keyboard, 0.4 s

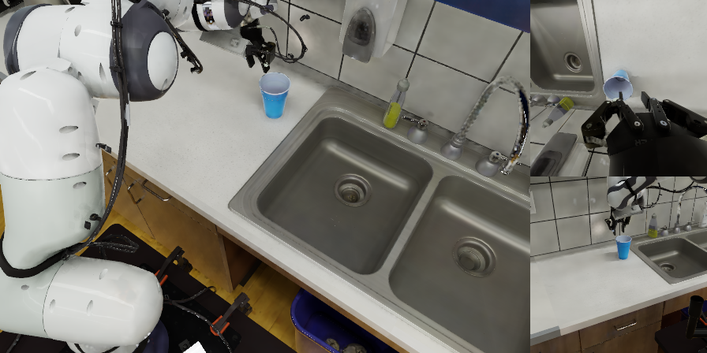R -17 732 863, 22 97 9, -81 13 57, 46. Camera 1098, 0 83 56, 100 0 0

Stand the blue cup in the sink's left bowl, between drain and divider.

> d1 r1 x1
